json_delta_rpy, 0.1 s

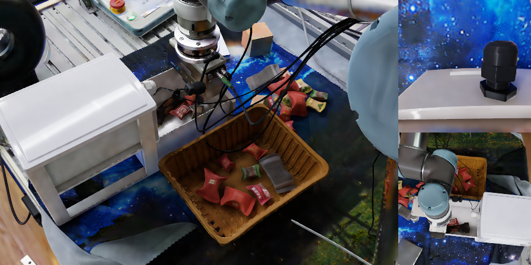R 609 -7 31, -1 -1 -100, -99 11 1, 25. Camera 123 411 724, 46 -40 -79, -65 -76 1

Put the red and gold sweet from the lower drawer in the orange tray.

{"arm": {"position": {"x": 0.1, "y": -0.1, "z": 12.3}, "grip": 0.17}}
